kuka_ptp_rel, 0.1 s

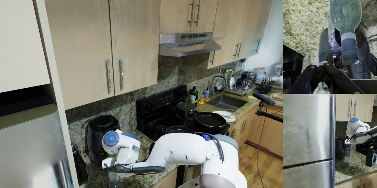R joints -13 -32 39 -143 -20 140 66, 480 164 306, 56 -31 -77, 47 88 -1, 61. Camera -249 560 1019, 70 -61 -38, -65 -76 0

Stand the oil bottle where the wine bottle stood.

PTP_REL {A1 0.89, A2 -1.92, A3 -1.46, A4 -0.31, A5 0.80, A6 -1.66, A7 -1.16}
GRIP(59.6)
